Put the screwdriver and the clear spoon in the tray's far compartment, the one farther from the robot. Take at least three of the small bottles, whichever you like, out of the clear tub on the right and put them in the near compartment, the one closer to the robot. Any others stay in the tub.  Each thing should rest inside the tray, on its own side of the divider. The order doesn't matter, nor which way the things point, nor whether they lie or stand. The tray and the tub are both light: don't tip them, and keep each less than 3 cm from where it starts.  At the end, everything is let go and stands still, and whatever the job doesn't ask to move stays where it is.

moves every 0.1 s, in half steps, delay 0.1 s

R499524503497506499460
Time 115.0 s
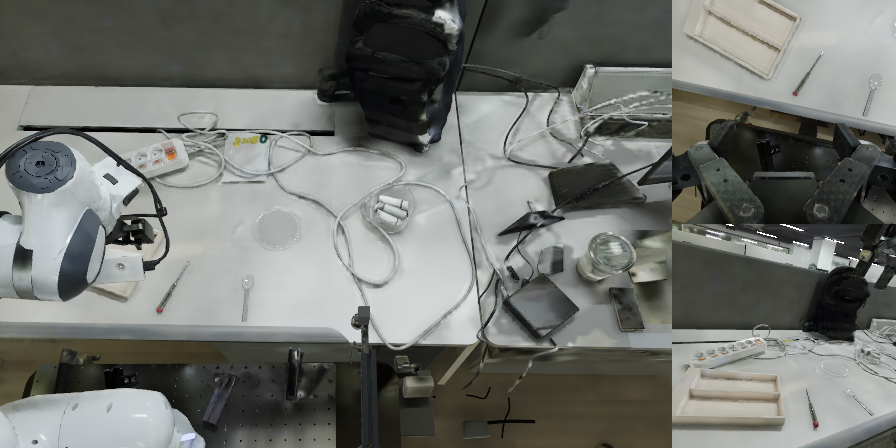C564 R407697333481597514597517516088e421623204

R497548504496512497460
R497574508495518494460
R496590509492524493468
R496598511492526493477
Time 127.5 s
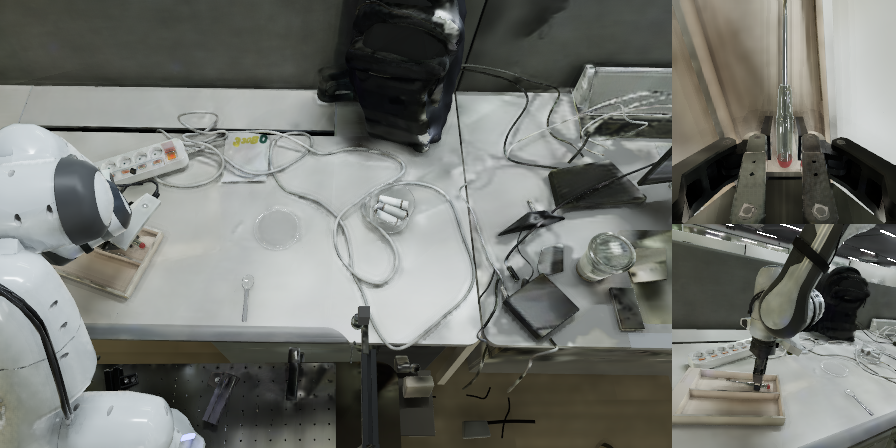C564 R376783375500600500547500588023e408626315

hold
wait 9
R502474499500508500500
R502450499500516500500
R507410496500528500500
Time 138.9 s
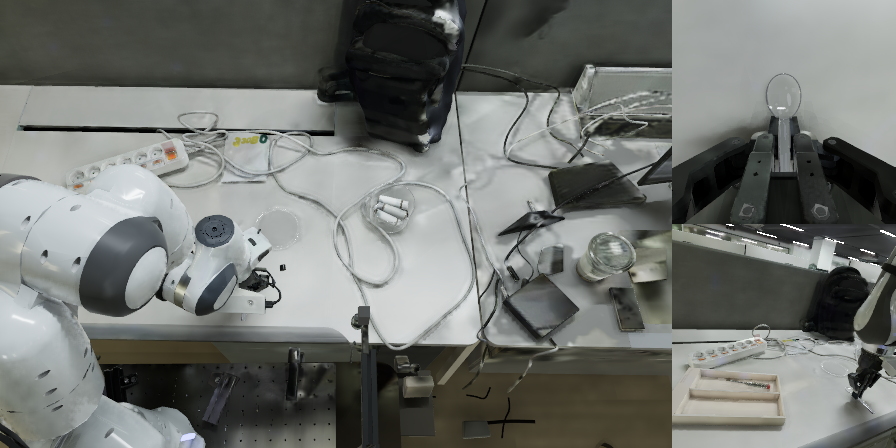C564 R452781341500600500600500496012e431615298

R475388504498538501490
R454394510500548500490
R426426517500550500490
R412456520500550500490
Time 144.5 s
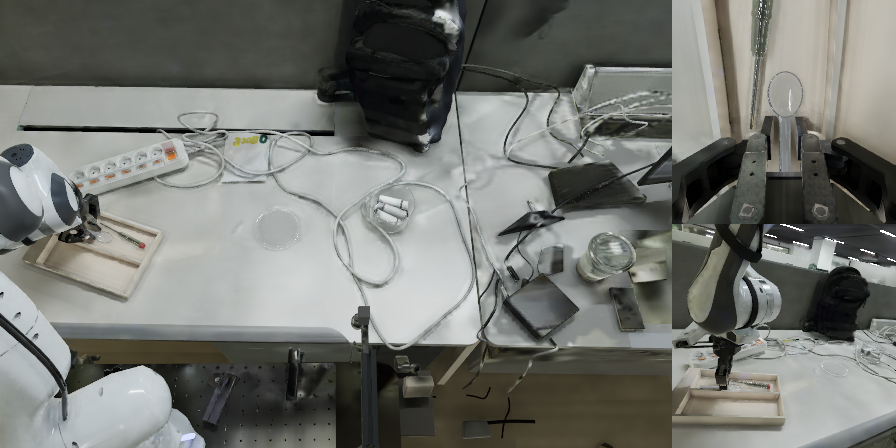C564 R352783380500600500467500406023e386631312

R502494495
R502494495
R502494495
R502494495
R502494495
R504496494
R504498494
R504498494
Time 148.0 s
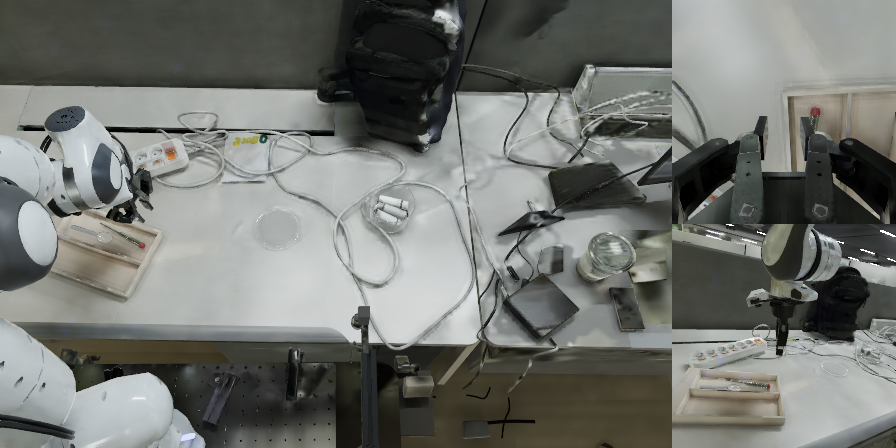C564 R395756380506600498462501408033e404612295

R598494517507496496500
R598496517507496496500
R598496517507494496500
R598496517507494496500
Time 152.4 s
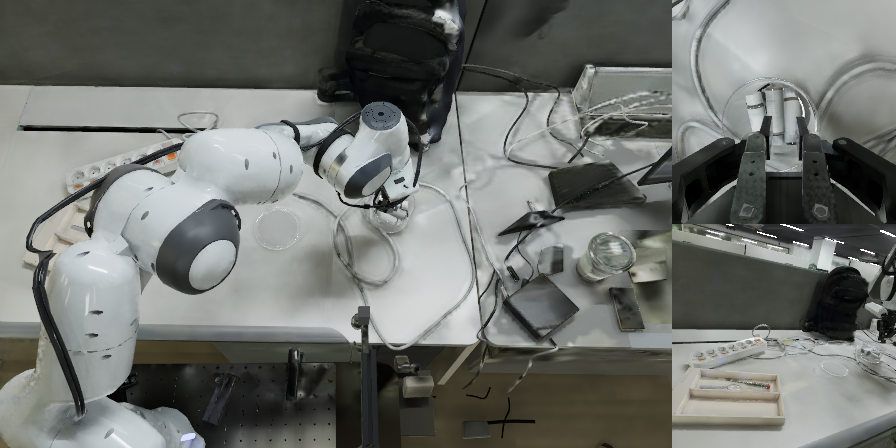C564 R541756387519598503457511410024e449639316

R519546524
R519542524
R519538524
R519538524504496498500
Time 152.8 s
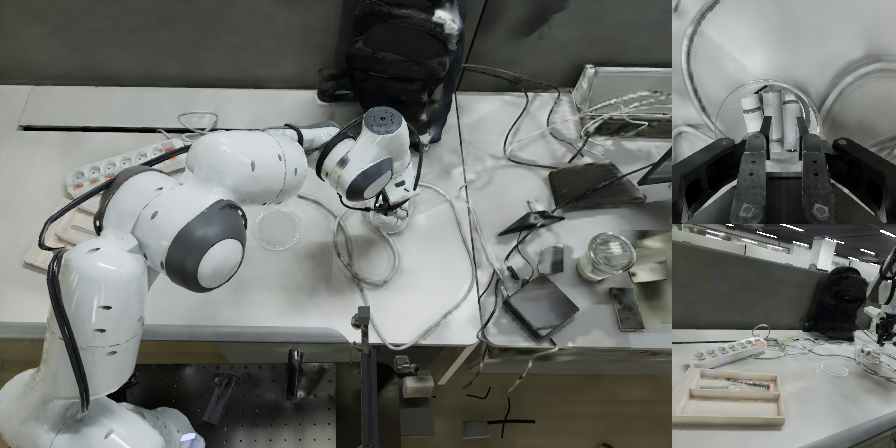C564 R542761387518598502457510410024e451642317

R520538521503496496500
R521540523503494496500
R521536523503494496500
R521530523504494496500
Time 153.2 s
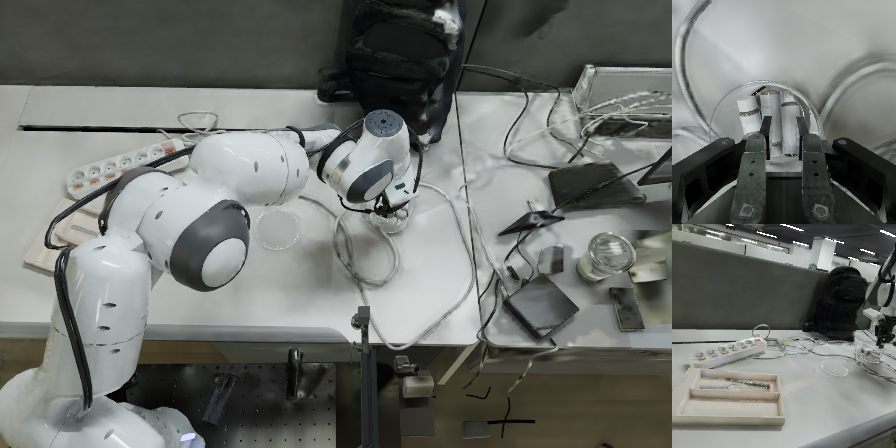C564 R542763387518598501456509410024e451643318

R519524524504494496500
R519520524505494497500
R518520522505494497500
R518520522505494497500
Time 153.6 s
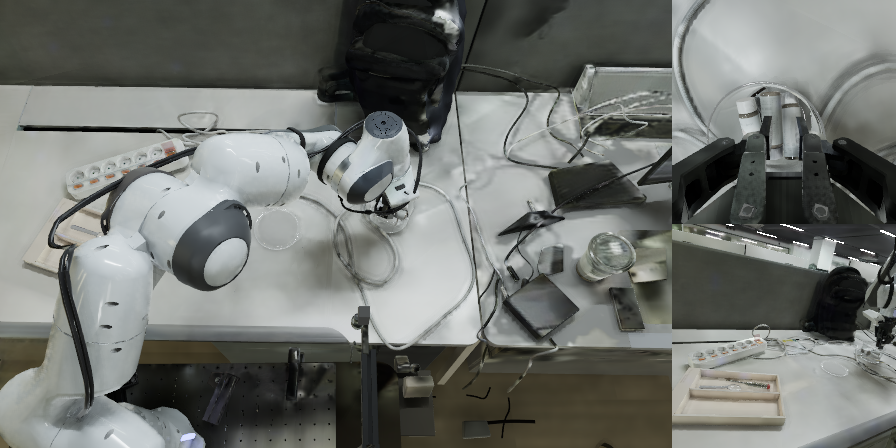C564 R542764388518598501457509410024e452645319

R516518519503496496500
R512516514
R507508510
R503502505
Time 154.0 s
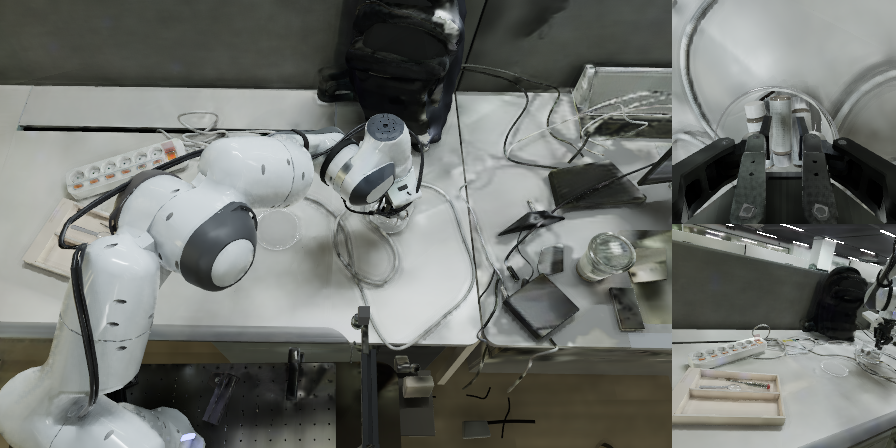C564 R544767390519598503459511410024e453647319

hold
R499494498
R498494496
R497496495
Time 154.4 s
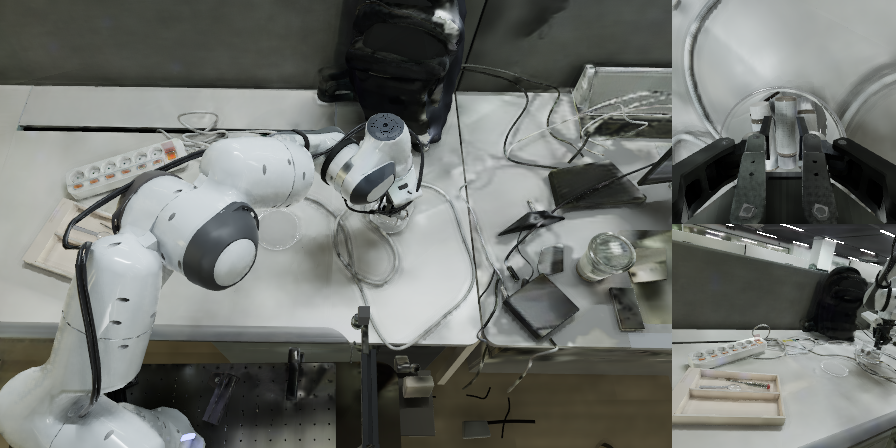C564 R545767391519598503459511410024e453648320

R496496496
R496496496
R496496496
R496496496
R496496496
R496496496
R496496496
R495498494
R495498494
R495500494
R495500494
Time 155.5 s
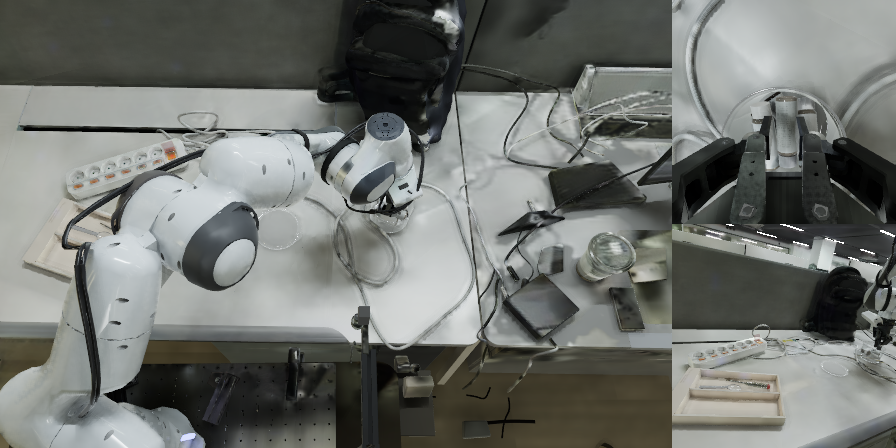C564 R545767391519598504459512410024e453648320

R496500496
hold
hold
hold
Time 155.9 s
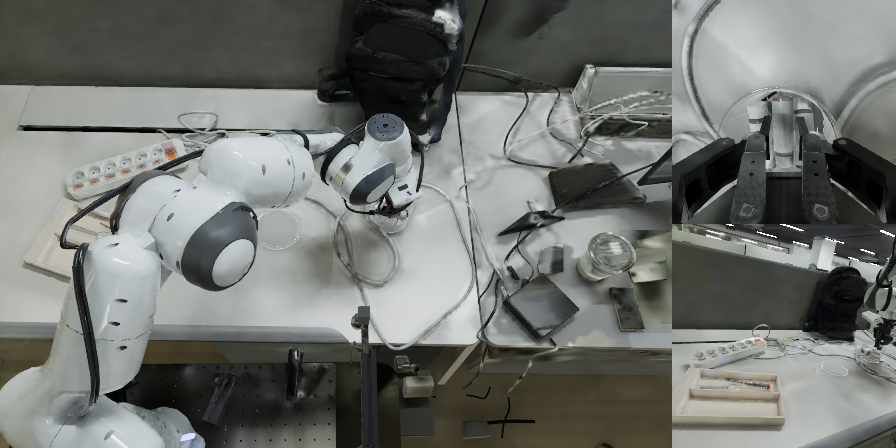C564 R544767390519598503459511410024e453647320

hold
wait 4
R508506498
R513514498502502499500
R515520499
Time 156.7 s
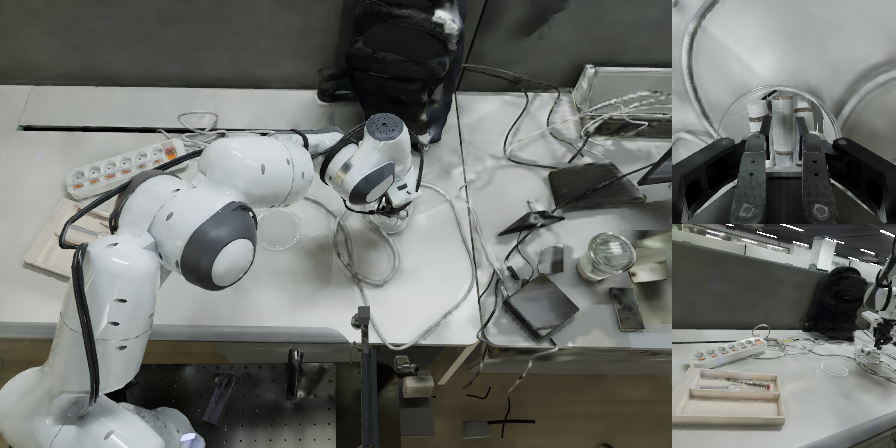C564 R544767390519598503459511410024e453647320

R517526503
R519532506
R520534508
R522530511
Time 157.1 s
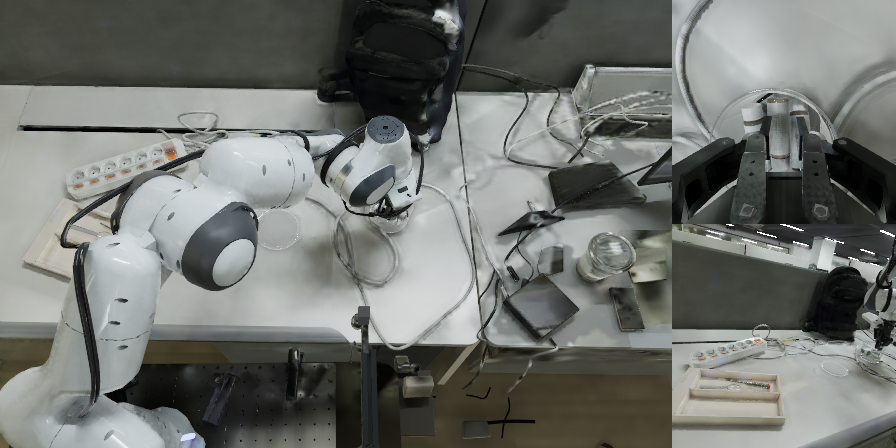C564 R544768389519598503458510410024e453648320

R523528515
R525528519
R526526520504500496500
R526528520504500496500
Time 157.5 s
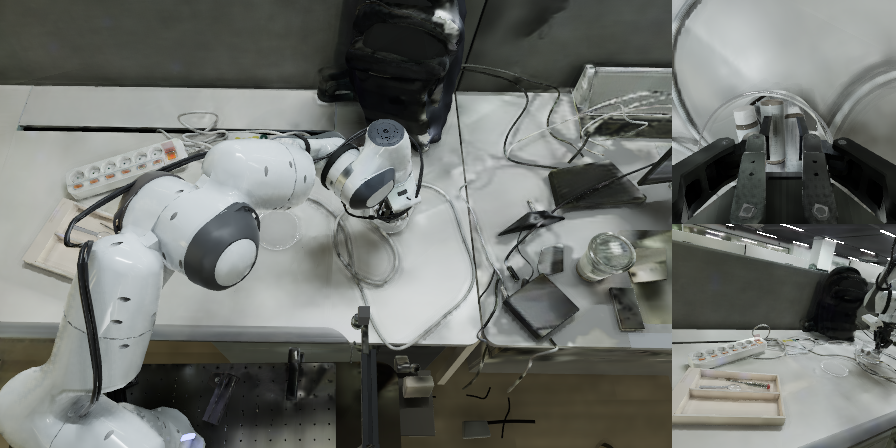C564 R544771388518598502458509410024e454649320

R526530520505500497500
R526526520505500497500
R526524520507500496500
R523524520505500497500
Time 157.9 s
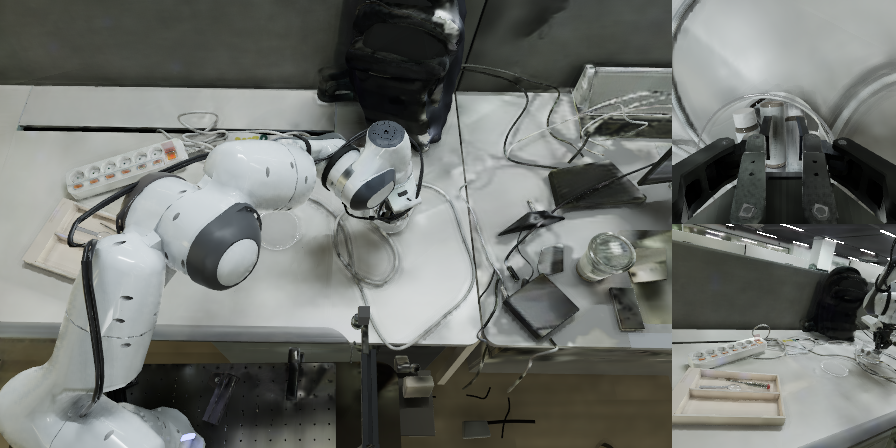C564 R545772388518598502458509410024e454650320

R522522518505500497500
R521522519
R520522517
R519522515
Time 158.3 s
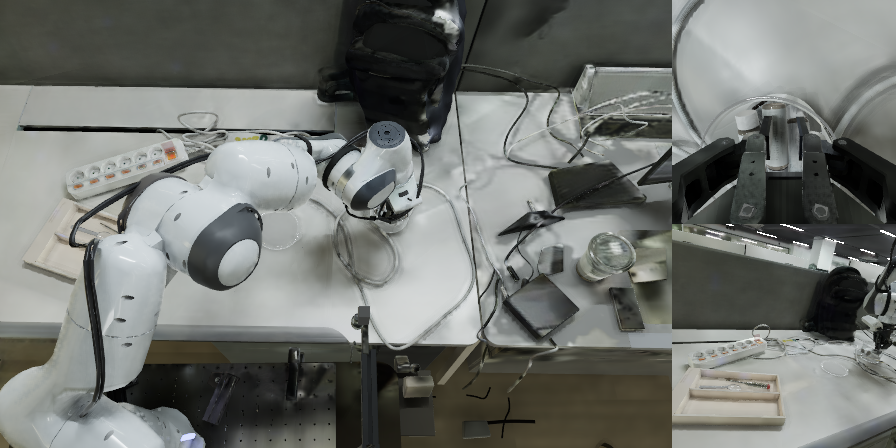C564 R546772389519598502457510410024e455651321

R511520512
R505516511
R502510508
R500506504
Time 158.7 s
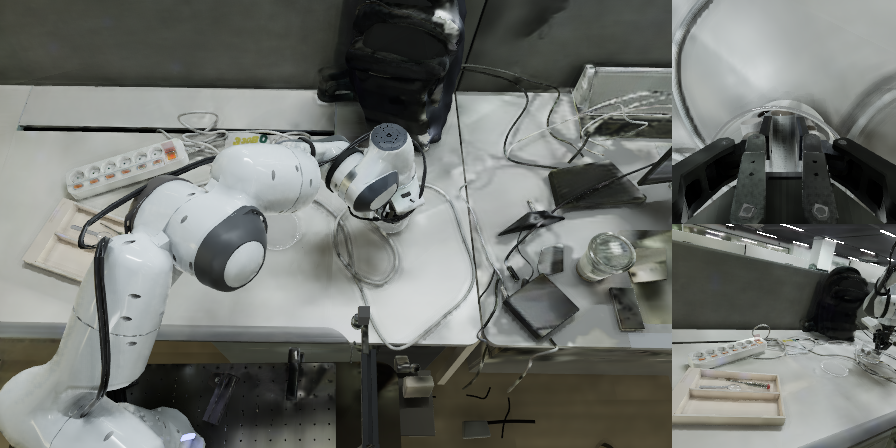C564 R547774390520598503457512410024e456653321

R500506504
R500506504
R500506504500498500487
R500506504500498500487
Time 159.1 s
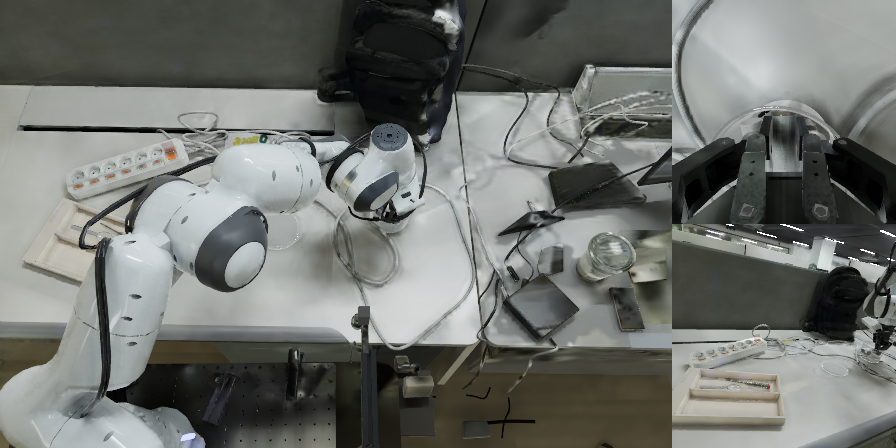C564 R548774390520598503457512410023e456653321

R500506504500500500489
R499506503500500500491
R499506503500500500491
R499506503500500500491
R499506503
R499506503
R499506503
R499506503
R499506503
R498506501
R498506501
R498506501
R498506501
R498506501
R498506501
R498506501
R492488497
R487472493
R484452490
R480434488
R479402486
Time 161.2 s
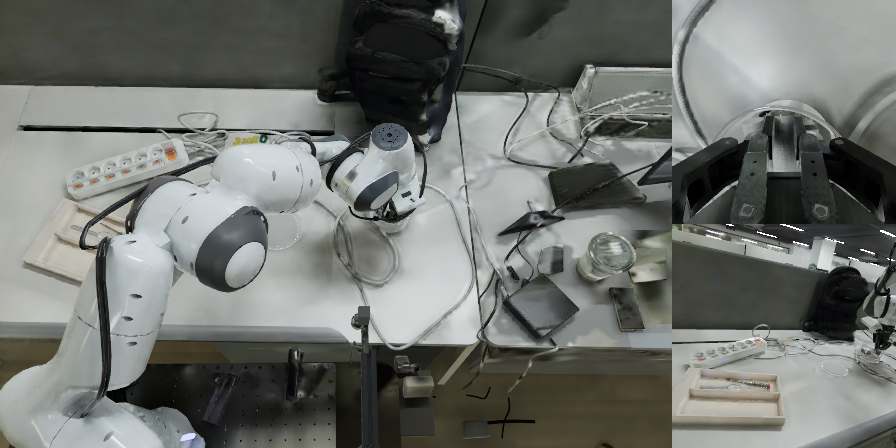C564 R548773390520598504458512410020e456653321

R478376484
R476376479
R473384473
R473418469495500503490
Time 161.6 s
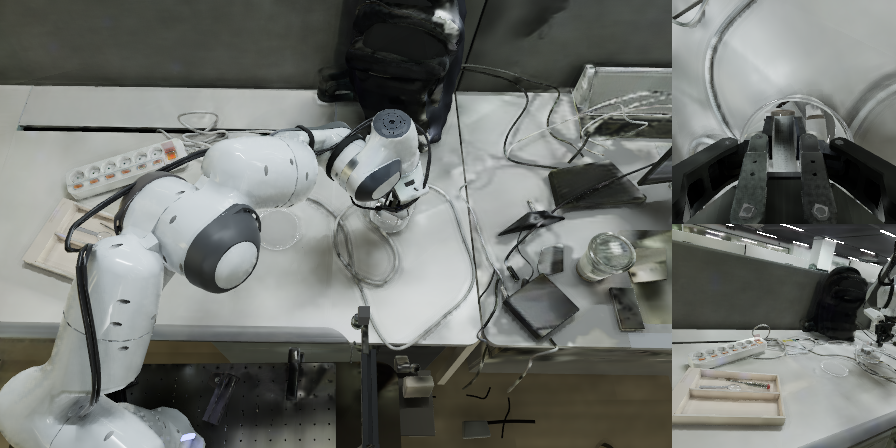C564 R549763392521598507458515411020e454648319

R474446466492500502490
R476468465492500502490
R478476466492500502490
R479478468492500502490
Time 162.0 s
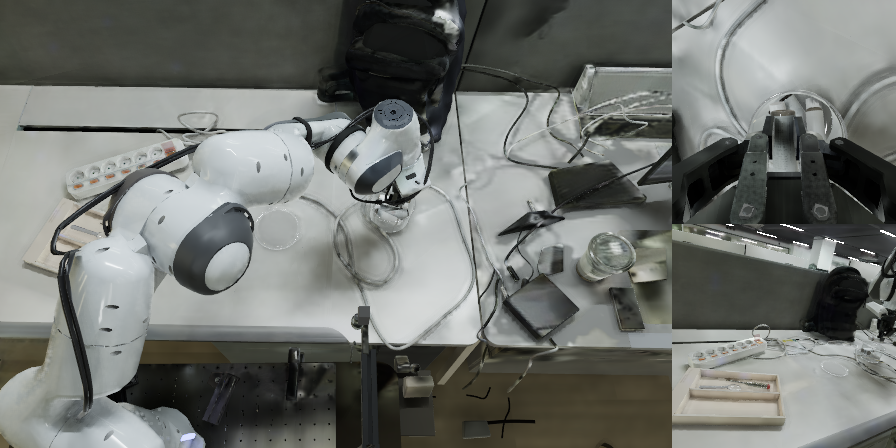C564 R548756392520598507458515411020e453643317

R481474471492500502490
R481474476494500501490
R484478481
R489488488
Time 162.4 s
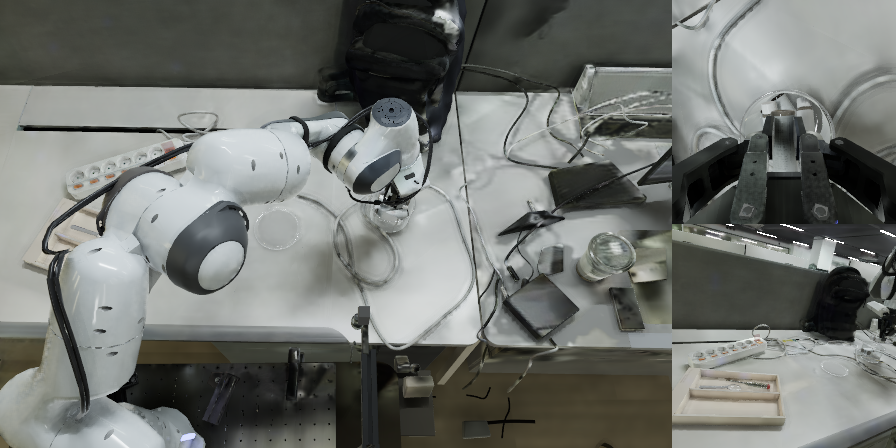C564 R546754390520598505458513410020e451641317

R494498492
R501504497
R505506502
R505506506
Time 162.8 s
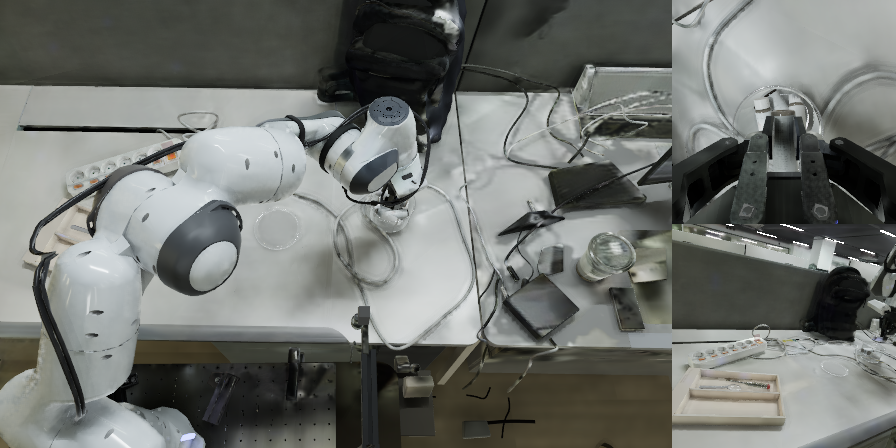C564 R544752388519598504458512410020e450639316

R505504506
R506504508
R506504508
R506504508
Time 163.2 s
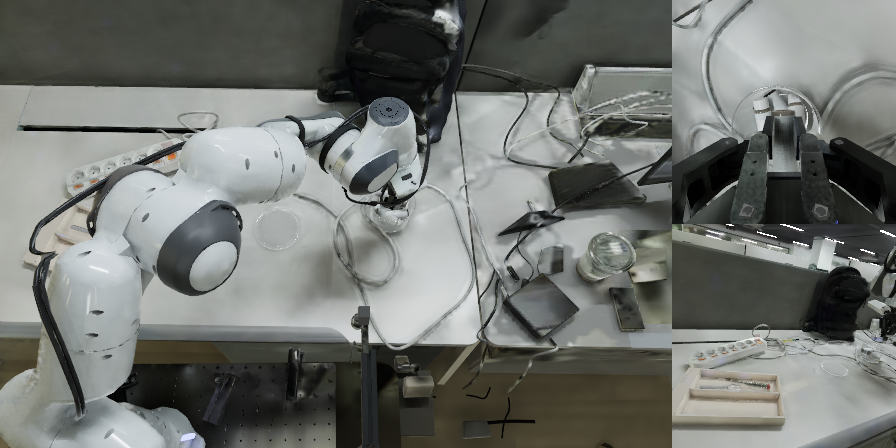C564 R544752388519598504458512410020e450639316

R506504508
R506504508
R506502508
R505502506
R504502504
R504500503
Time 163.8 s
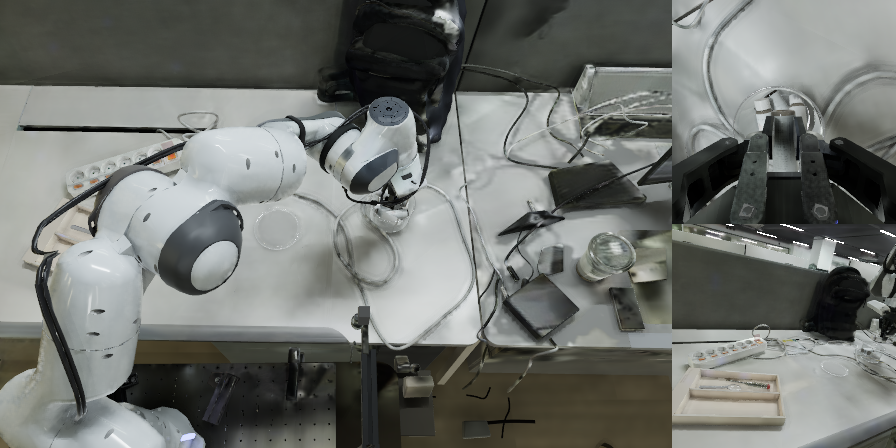C564 R545753388519598504458512410020e450639316

hold
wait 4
R478498496500498500490
R456498493
R427498488499494498490
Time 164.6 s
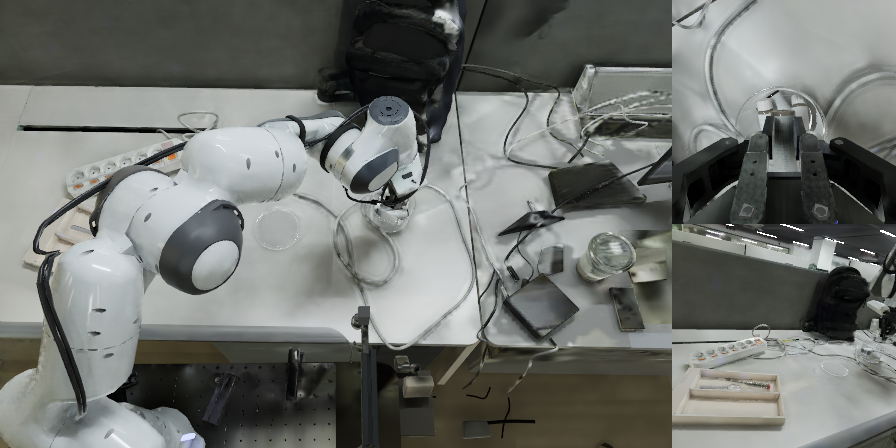C564 R545753389520598504458512410020e450639316

R401494481497494499490
R384488474497494499490
R378482468497494499490
R378480463497494499490
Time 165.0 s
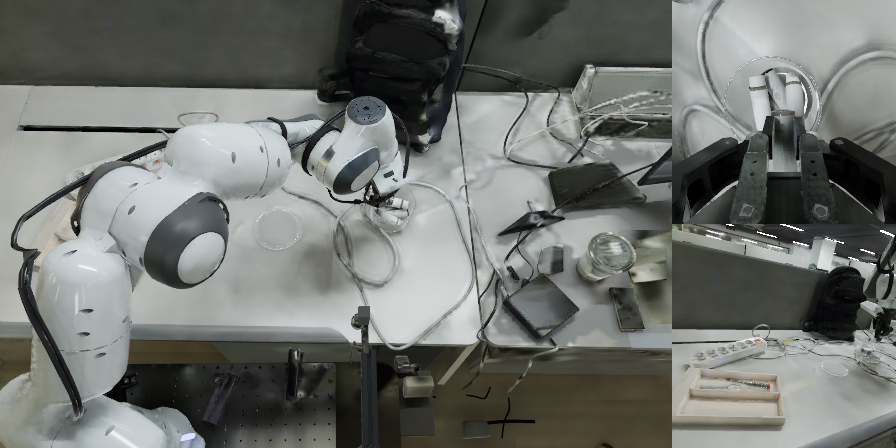C564 R535754390521598504461512409020e445636316

R380480458498494501490
R381482455498494501490
R381482455498494501490
R381482455498494501490
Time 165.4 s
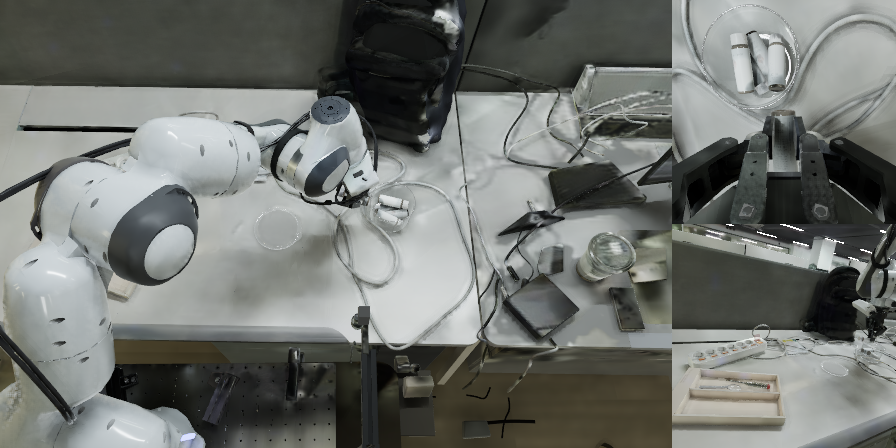C564 R520753389522597503464511407020e437629314

R382482457498492501490
R380484458498492501490
R380486458498492501490
R384486458498494501490
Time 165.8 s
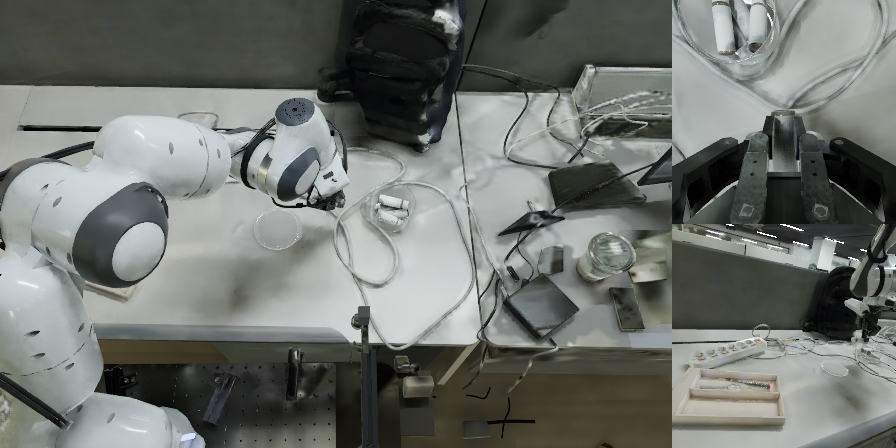C564 R505753387523597502468510406020e429624310

R384488458498494501490
R384488458500494500490
R387490459501494502490
R387492459501494502490
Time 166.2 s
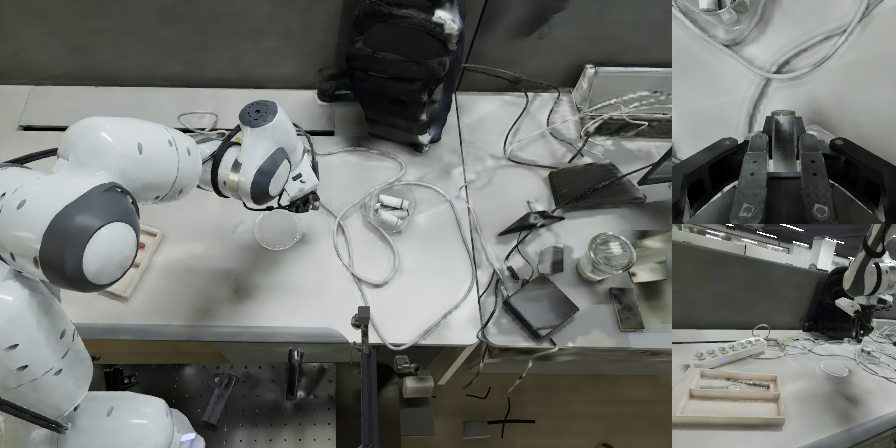C564 R493752385524597502470509405020e424620307

R387492459499492503490
R387494459499492503490
R387494459499492503490
R388496460499494503490
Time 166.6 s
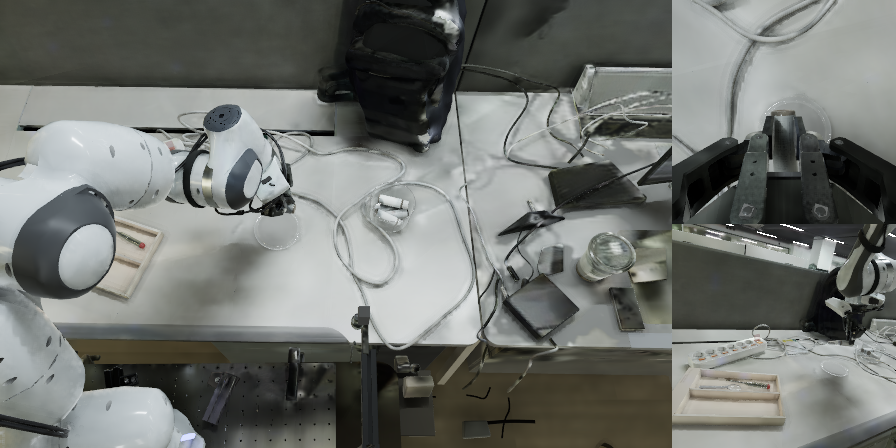C564 R476753383525597502474508404020e418616302

R390496460499494503490
R390498460499494503490
R390498460499492503490
R392500459499492503490
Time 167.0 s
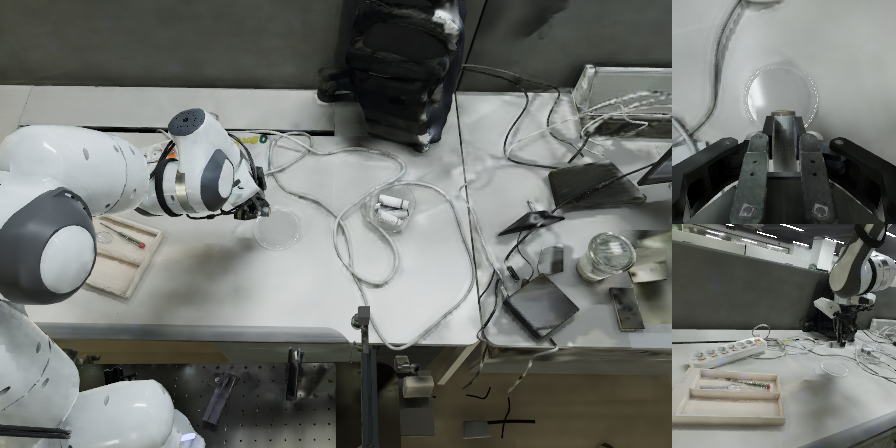C564 R461753381526597502477508403020e414614299

R392500460499492503490
R394500459499494503490
R394500459499494503490
R394500459499494503490
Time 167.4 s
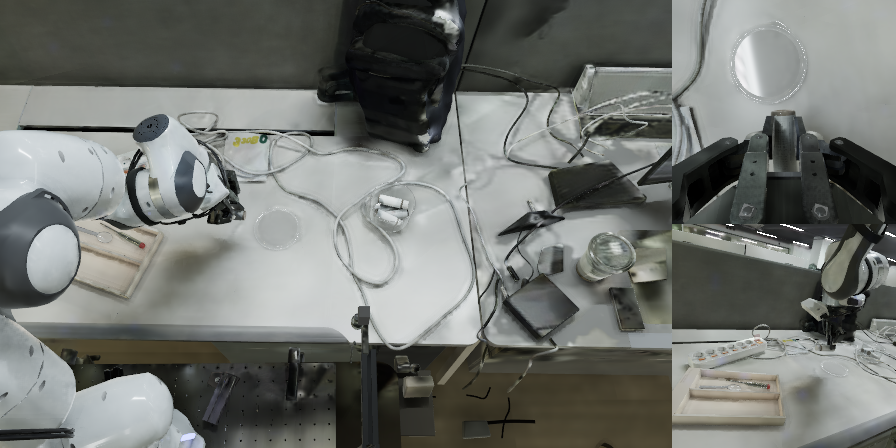C564 R449755380527596502481507402020e411612296

R394500459496494502490
R393498458496492502490
R393500458495492503490
R394498455495494503490
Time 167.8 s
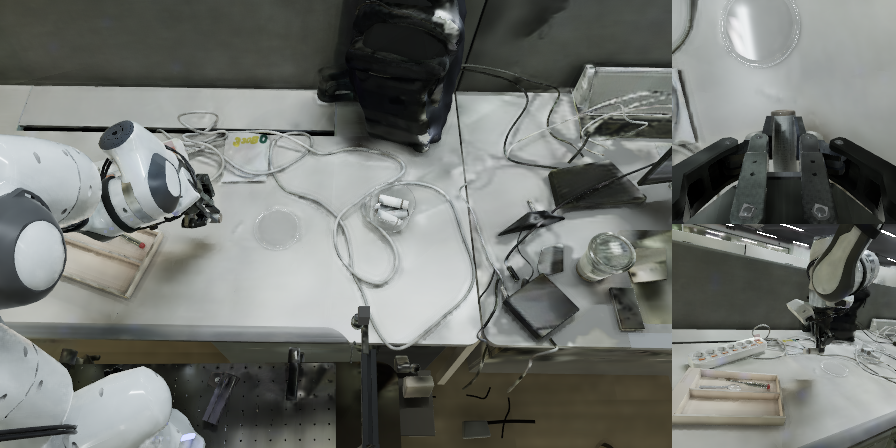C564 R432756378528596504485508402020e407612294

R396498454494494501490
R398498453494494501490
R398498453491494500490
R400498454491494500490
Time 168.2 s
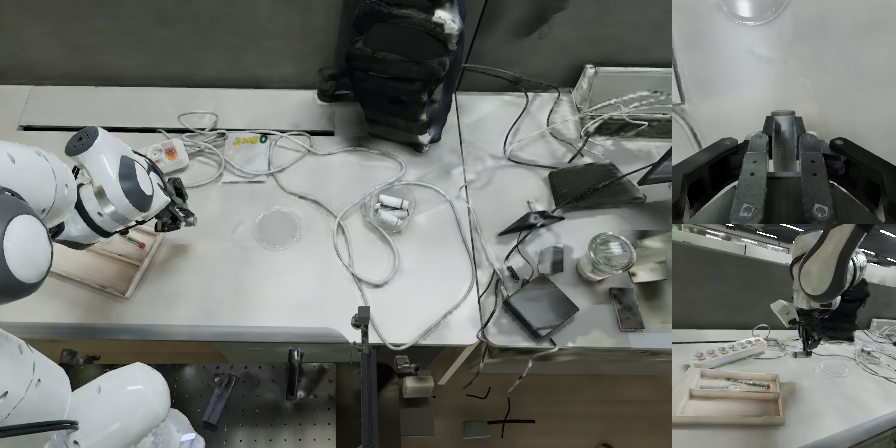C564 R417757376528596504488508401020e403611293

R401498456493494499490
R401496460493494499490
R402496462493494499490
R404496466493494499490
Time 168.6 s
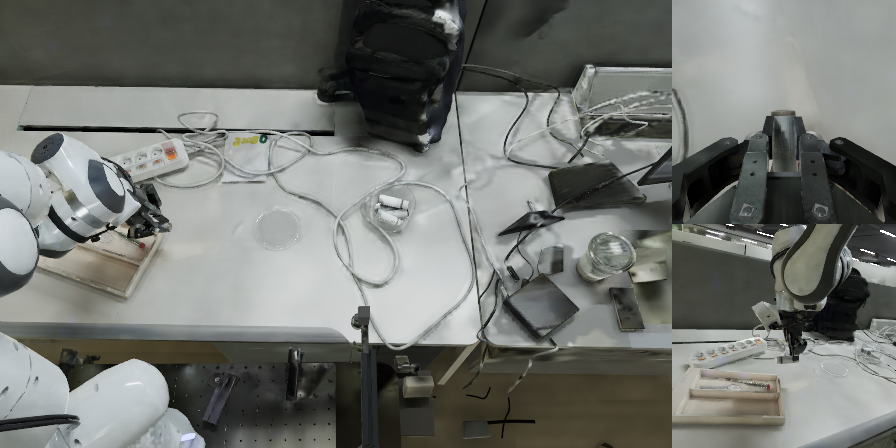C564 R402759373528596504491507401020e400612292

R405498467492494497490
R405500467492494497490
R403504468492496497490
R404508470492496497490
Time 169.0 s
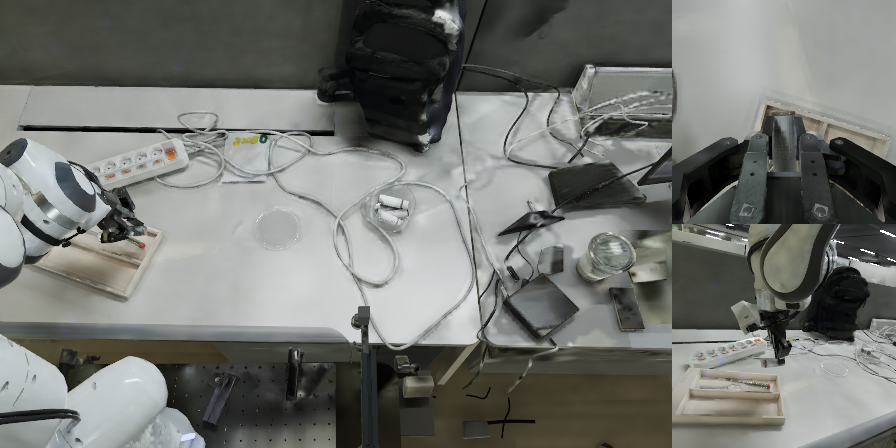C564 R390759371528596504495506400020e397612291

R404510470491496496490
R405510472491496496490
R403510473491496496490
R403510473491496496490
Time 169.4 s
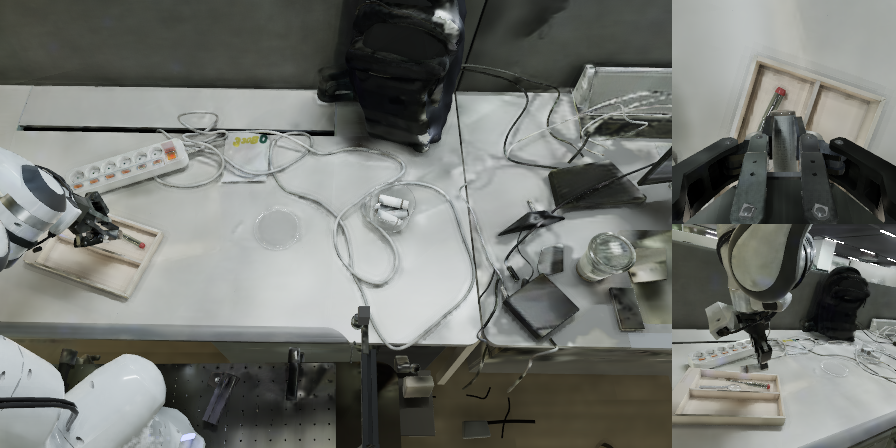C564 R374760369528596505499505400020e391614291

R405510472491496496490
R406510474491496496490
R406512474491496496490
R409520475491496496490
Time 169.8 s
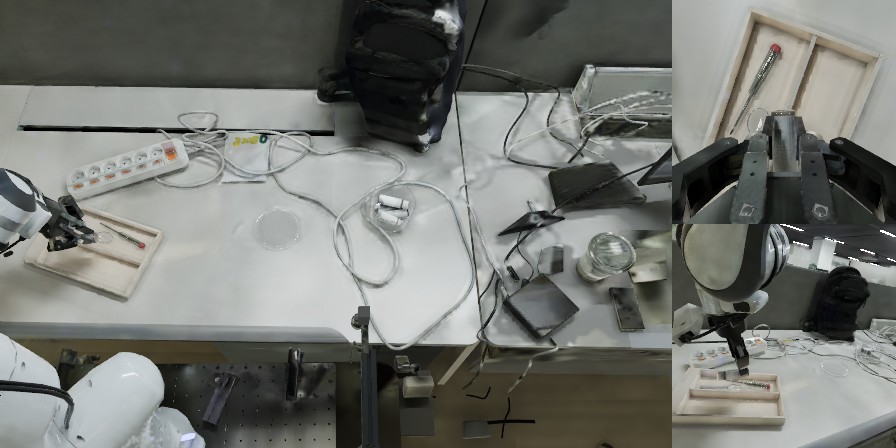C564 R361761367529596504502504400020e386616292

R410530474491496496490
R439526477491498496490
R456540480494500496490
R471548483494500496490
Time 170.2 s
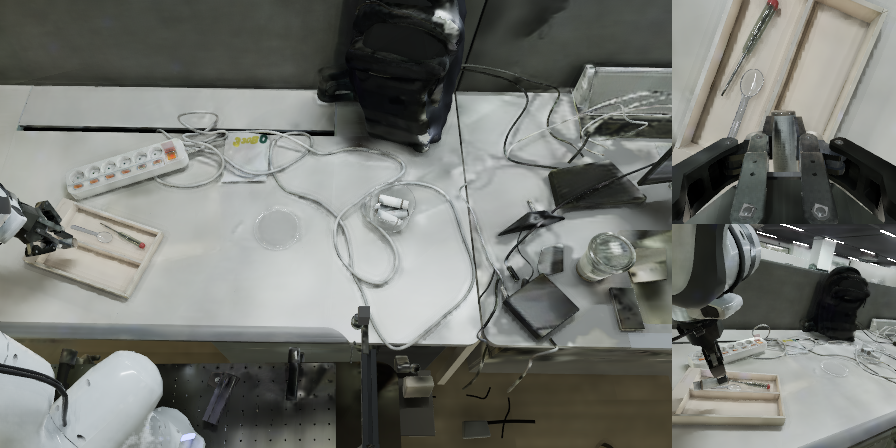C564 R347764365530595504505503400020e379620293

R478552484494502496490
R481540485495502498490
R484536486
R487532487
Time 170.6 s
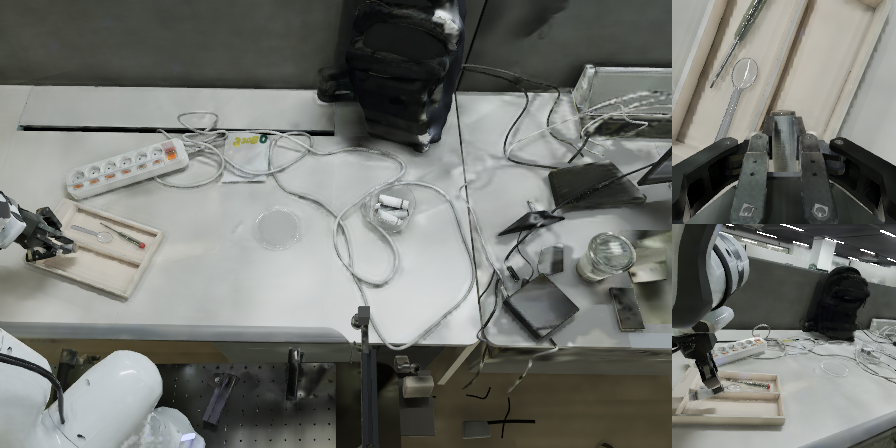C564 R345771364532595503505502400020e375624296

R489530488
R489526488
R489524488
R489522488
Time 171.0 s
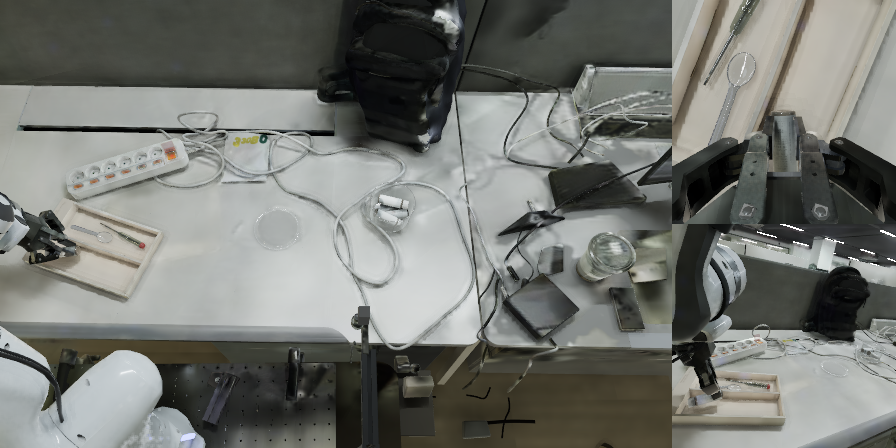C564 R345774365532595503505502400020e373627297

R491522487
R491524487
R491518487
R491512487
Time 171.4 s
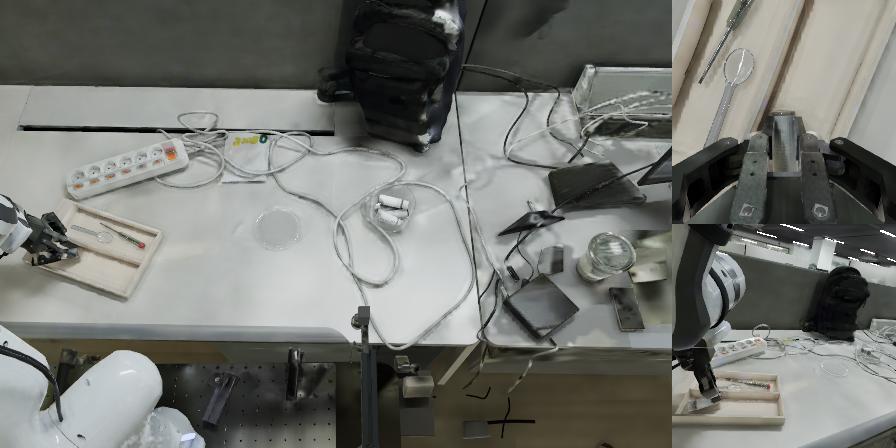C564 R345777365532595503505502400020e372628299

R491506487
R491504487
R494502488
R495502491
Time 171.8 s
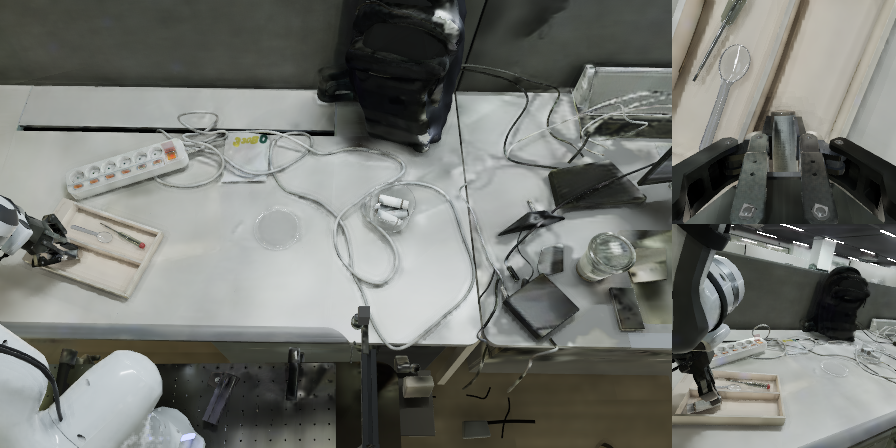C564 R344778364532595502504501400020e371629299

R499500494
R502500495
R503500496
R504500498498498501514
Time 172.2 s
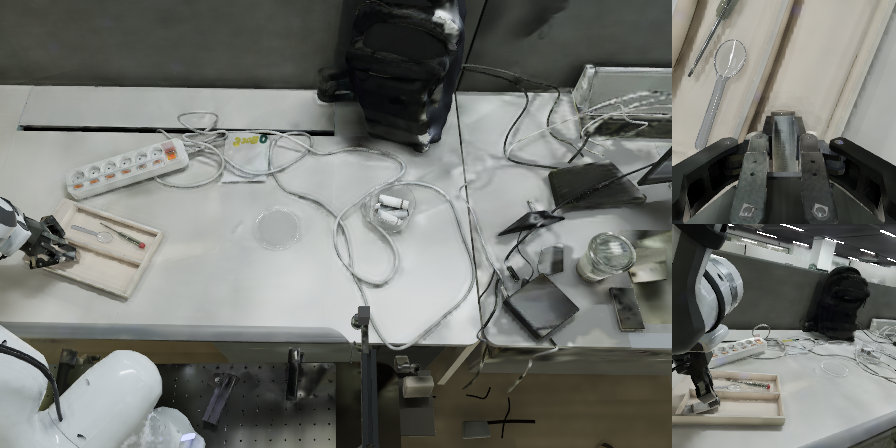C564 R343779363531595502504501400020e371629299

R504500498498498501510
R504500498498498501510
R504500498
R504500498
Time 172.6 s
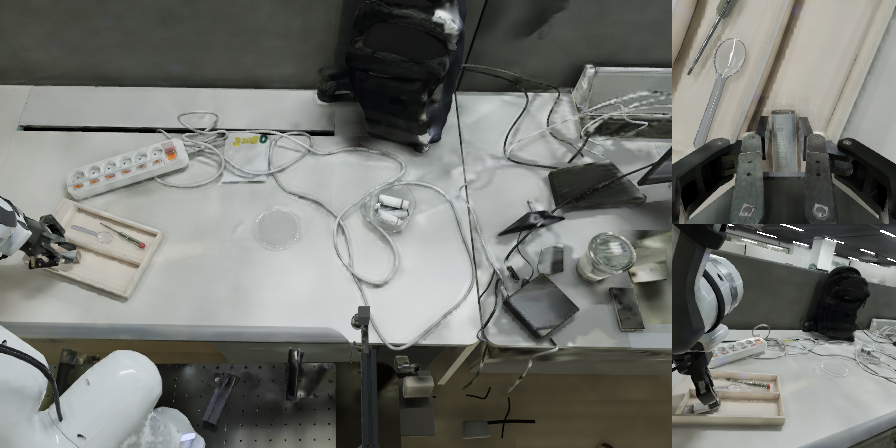C564 R343779363531595501505500400030e371629299

R504500500
hold
hold
hold
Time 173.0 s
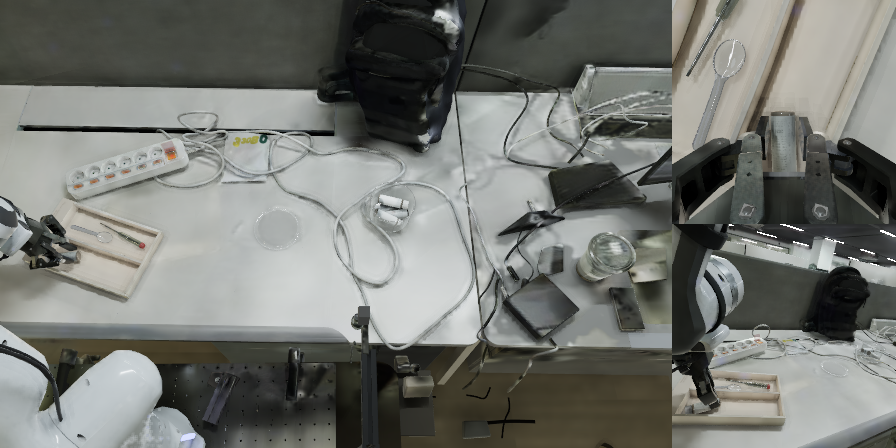C564 R344779363531595501505500400030e371629299

hold
hold
R498498496
R498498496
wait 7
R500472500503502501500
R500448500
R503406501504504503500
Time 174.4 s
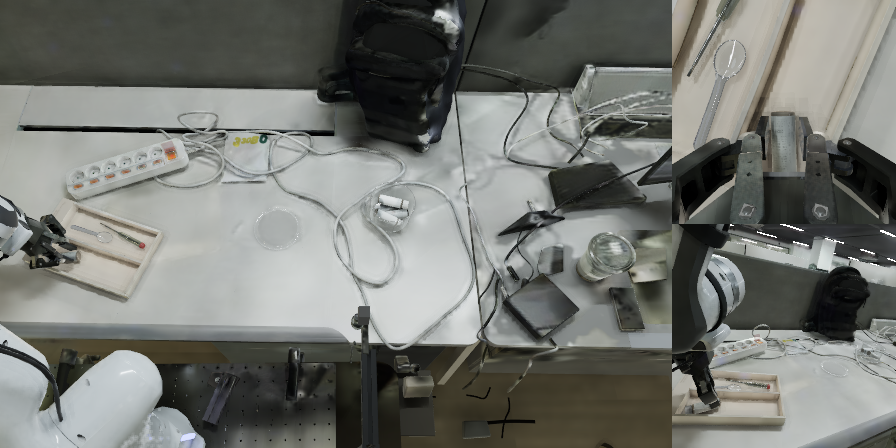C564 R343778363530595502505500400030e372628298

R508374498505506502500
R540378500505506502507
R567396500504506500507
R595434501504506498505
